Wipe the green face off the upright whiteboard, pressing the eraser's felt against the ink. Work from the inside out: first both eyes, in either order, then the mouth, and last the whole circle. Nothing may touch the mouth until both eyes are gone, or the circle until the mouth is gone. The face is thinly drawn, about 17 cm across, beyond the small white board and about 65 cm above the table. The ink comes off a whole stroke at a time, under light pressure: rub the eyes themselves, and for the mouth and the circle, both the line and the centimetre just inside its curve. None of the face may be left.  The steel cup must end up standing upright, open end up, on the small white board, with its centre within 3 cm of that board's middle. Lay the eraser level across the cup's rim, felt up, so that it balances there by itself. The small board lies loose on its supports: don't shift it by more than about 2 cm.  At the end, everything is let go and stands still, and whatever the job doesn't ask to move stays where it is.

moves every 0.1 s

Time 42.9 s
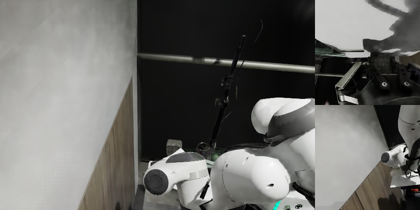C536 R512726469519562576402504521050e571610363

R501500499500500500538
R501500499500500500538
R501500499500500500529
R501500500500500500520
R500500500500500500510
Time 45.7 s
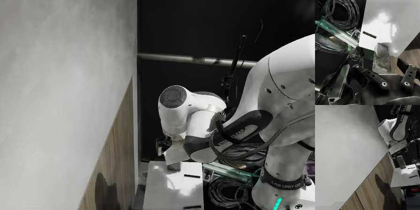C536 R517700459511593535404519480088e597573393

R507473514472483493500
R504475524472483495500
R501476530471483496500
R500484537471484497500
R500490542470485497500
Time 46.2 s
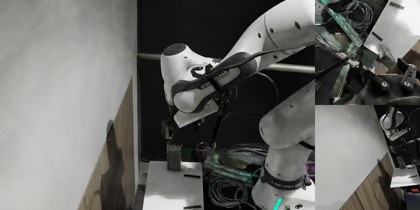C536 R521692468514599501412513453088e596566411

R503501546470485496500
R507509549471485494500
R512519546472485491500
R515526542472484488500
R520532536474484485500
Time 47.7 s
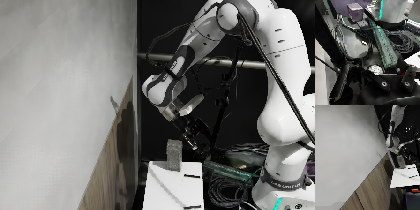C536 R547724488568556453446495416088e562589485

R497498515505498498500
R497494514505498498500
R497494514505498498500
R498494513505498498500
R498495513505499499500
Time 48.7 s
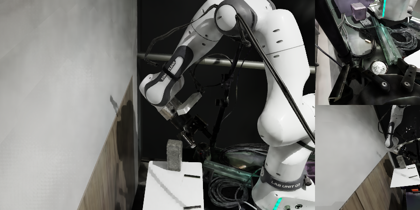C536 R546724492570557456447499415088e561590485

R501498499
R501498499
R502499499
R502500498
R502500498
R501500497
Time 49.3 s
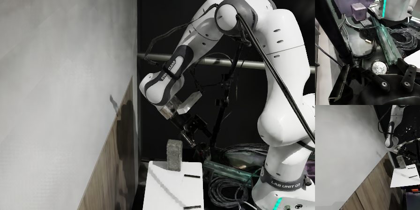C536 R546723493570557457447500415088e561589484

R501500498
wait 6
R499505500
R499508500
R499508500
R498511500
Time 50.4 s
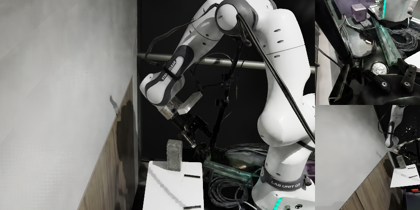C536 R547723492570557457447500415088e561589484

R498514501
R498514501
R498516501
R498518501
R498517502
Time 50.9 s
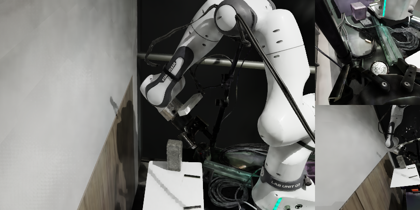C536 R547725492570557457447500415088e561590485

R498518502
R497518503
R497517503
R497518504
R496518504
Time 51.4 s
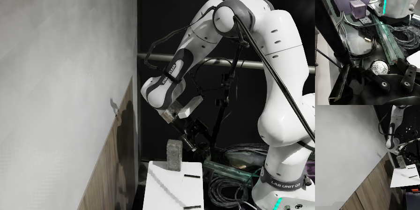C536 R547727491570557456447499415088e560591486

R496517505
R496518505
R495519505
R495518505
R495519505
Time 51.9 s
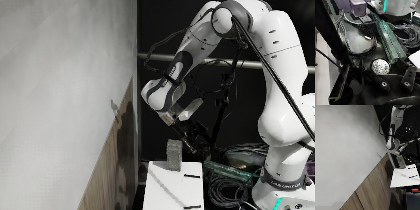C536 R547730491570557456447499415088e559593487

R495519506
R495518506
R495516506
R495514505
R495512505
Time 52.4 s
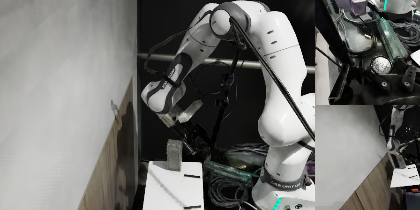C536 R547732491570557456447499415088e558594487

R495511505
R495511505
R495511505
R496510504
R498508503
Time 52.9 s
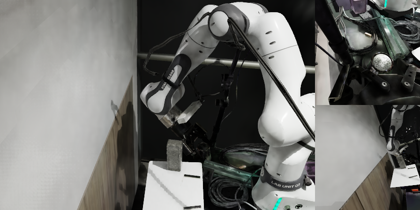C536 R546734492570557457447499415088e558596488

R499504501
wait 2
R500497500
R500497500
R501497500
R501497499
R501497499
R501497499
R501497499
R501497499
R501497499
R501498499
R502498499
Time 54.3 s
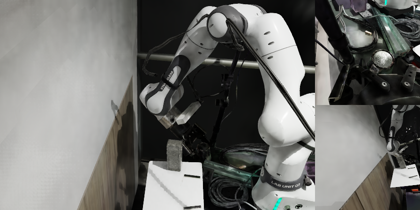C536 R546735493570557457447500415088e557597489

R502498498
R502499498
R502499498
hold
hold
hold
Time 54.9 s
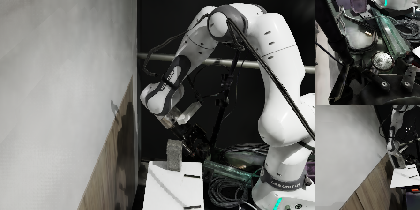C536 R546735492570557457447500415088e557597489

hold
hold
R499500500500500500460
R499500500500500500460
R499500500500500500460
R499500500500500500460
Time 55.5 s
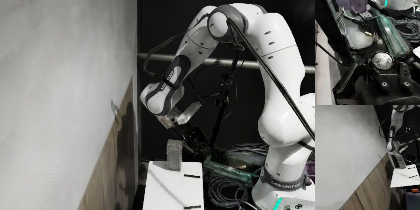C536 R546735492570557457447500415063e557597489

R499500500500500500460
R499500500500500500460
R499500500500500500460
R499500500500500500460
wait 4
R500492501
R500484501
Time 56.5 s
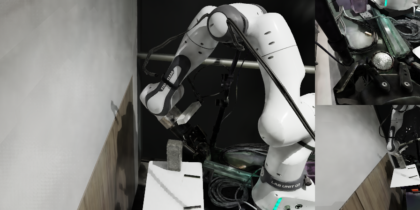C536 R546734493570557457448500415062e557596488

R499477501
R498472499501501501490
R492462496505501505490
R487453494509501508490
R481440491516502511490
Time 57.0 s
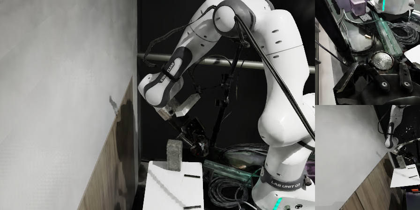C536 R542724494567562459447502415062e561588481

R476430489522503515490
R476426483527504516490
R479426478530504517490
R484432470532506516490
R488438465533507515490
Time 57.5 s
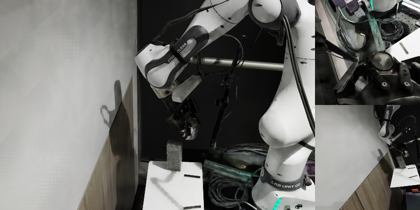C536 R530699487552583479441517421062e575568453

R493448458533509514490
R496456454534510513490
R497468449534511513490
R498476446534511512490
R496490444533511514490
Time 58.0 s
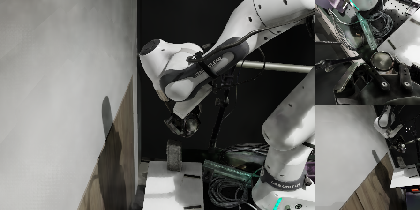C536 R527685467539592509429536440062e595563420

R493500444533511516490
R488516447531510519490
R483526451529509522490
R478537458527508524490
R474543463524507525490
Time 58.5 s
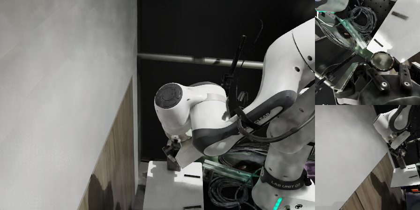C536 R522692446519590540414535463062e608569402

R473546469521505524490
R472546474518504523490
R471545478516504521490
R470545478513504519490
R470543478511503518490
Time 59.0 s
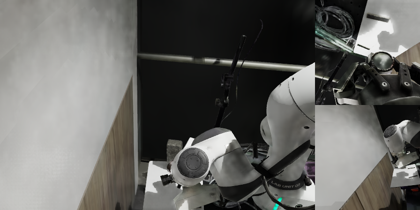C536 R516710438498579561404516476062e602576389

R467540478511502517490
R469531481510501514490
R471525485508500511490
R475520487505499508490
R479519487501499505490
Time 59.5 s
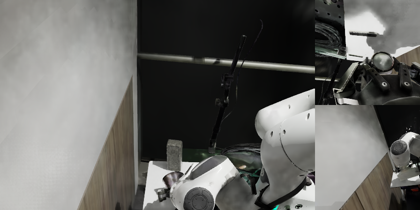C536 R511720436490570570402506480062e595587374

R482514487499499503490
R483510486497499502490
R484507484496498502490
R485506482496498502490
R486505482496498502490
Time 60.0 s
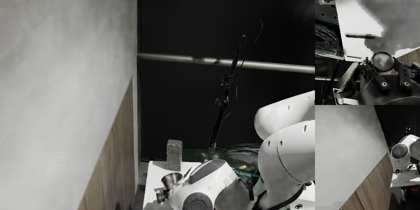C536 R510722436489569571402505480062e594590371

R486505482496498501490
R488504485497499501490
R492503490
R496502495
hold
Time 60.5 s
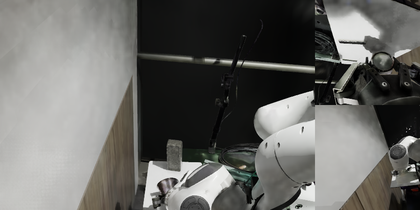C536 R506723432487571569402503479061e592591371

hold
R502500501
R502500500
R502500501
R502500501
R502500501
R502500501
R502500501
R502500501
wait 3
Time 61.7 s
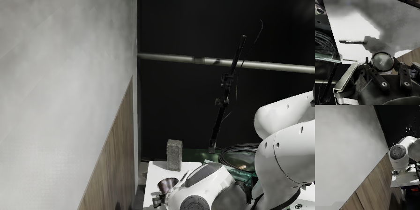C536 R507723432487571569402503479061e592591371

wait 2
R500502499
R500505499
R500507499
R500508500
R499508502
R497507503
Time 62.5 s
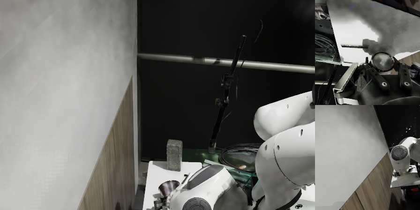C536 R508726431487572568402503478061e592591371

R496507504
R496507504
R495507504
R495508504
R500500500500500500490
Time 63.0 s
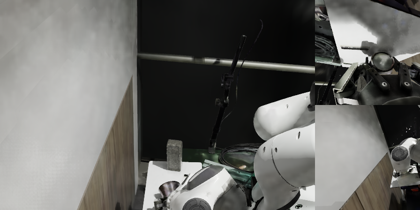C536 R508727431487572568402503478061e591592370

hold
hold
hold
R500500500500500500527
R500500500500500500527
R500500500500500500527
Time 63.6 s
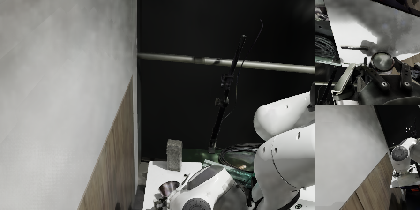C536 R508727431487572568402503478074e591592370

R500500500500500500519
R500500500500500500510
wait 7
R500491500
R500482500
R499470498495500498500
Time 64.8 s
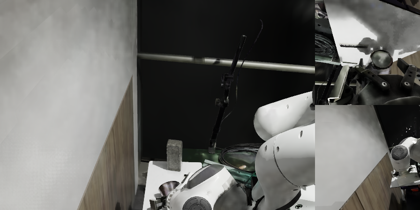C536 R507724431486572568403502477088e592590372

R501461496490501496500
R503465493482502492500
R507474490474503489500
R509488488469503486500
R510498487466503484500
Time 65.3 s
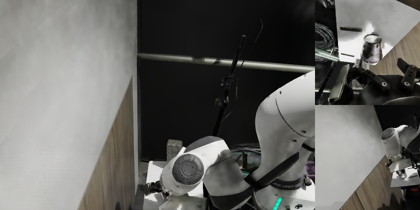C536 R503711430489585552403502476088e595576388

R512505487465503483500
R513508487464503482500
R514509489463503484500
R514509492463503486500
R511508494464503489500
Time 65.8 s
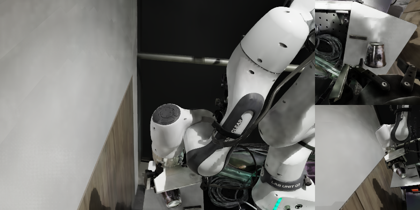C536 R506713430505599511403508477088e584564417

R508507497465503491500
R504505498466503493500
R501504498466503495500
R499504497468503496500
R498504497469502497500
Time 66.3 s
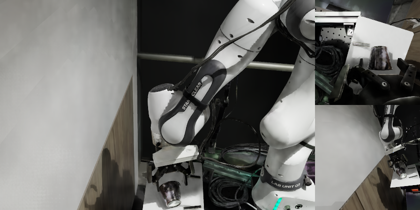C536 R509716431511595472403505478088e577564434

R497504498475502497500
R496503499479502497500
R496504498485501497500
R497505497490501498500
R498503497494500498500
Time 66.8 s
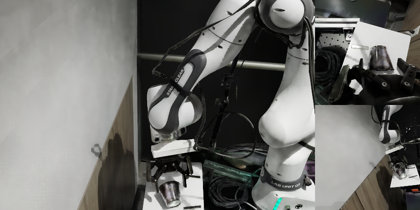C536 R508719431512588453402502479088e570567448

R499500498496500498500
R499498501
R499497503
R500497503
R500497504
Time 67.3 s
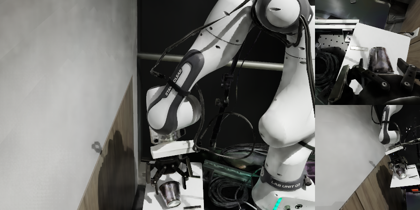C536 R508719430512587452402501479088e569568450

R501497503
R501497502
R502498502
R502499501
hold
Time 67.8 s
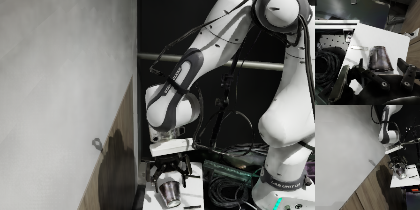C536 R508719431513586451402502478088e569568450

hold
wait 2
R500503500
R500506500
R500506500
R499508500
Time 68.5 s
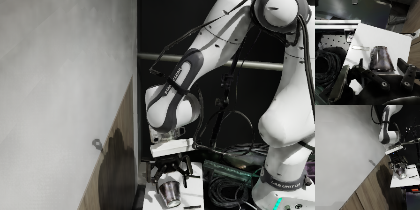C536 R509719431514586451403503478088e569568451

R498510501
R497509501
R496511501
R496512501
R495510501
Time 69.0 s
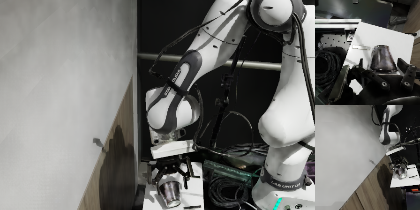C536 R509721431515585450403504478088e568569454

R495511500
R495512500
R495510500
R496508499
R495506499
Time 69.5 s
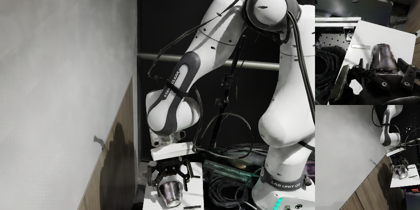C536 R509723431515585449403504478088e566570456

R495505500503501501500
R495504500503501501500
R496504500503501501500
R497503500
R499502500
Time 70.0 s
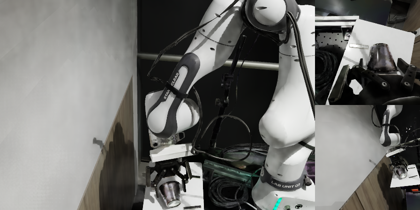C536 R508724431514586451402503479088e565571456

hold
hold
hold
hold
hold
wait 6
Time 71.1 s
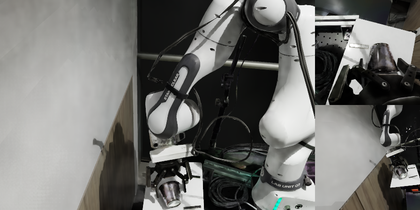C536 R508725431513586451402503479088e565571456

R500500500500500501460
R500500500500500501460
R500500500500500501460
R500499499499500500460
R500499499499500500460
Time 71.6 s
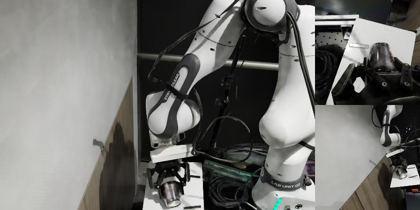C536 R508725431513587452402503479071e565571456

R500499499499500500460
R500499499499500500460
hold
hold
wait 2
R500493500
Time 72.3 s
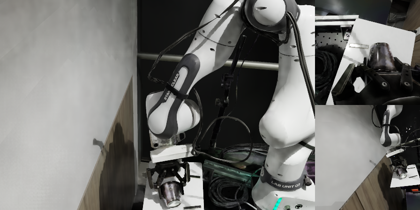C536 R508725431513586451402503479071e565570455

R500487500
R501483502503500501490
R503479504506501501490
R507475508514504502490
R513471512520506502490
